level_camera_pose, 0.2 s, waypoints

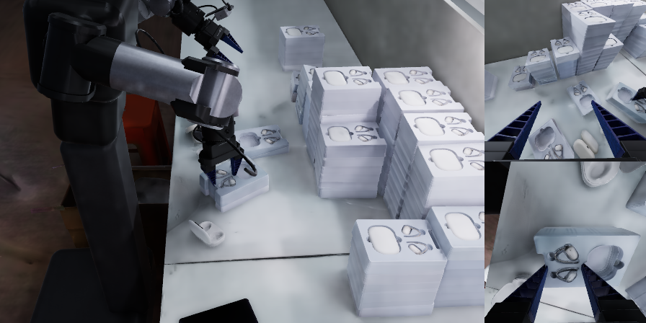R -56 877 1018, 0 100 1, 82 -1 58, 64. L -18 666 1370, 81 57 -17, -21 1 -98, 103. Camera 935, 0 62 78, 100 0 0
R486719505500600501582499558064 L495667592581557483479501402103

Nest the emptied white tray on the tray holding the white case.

R486719505500600501582499558056
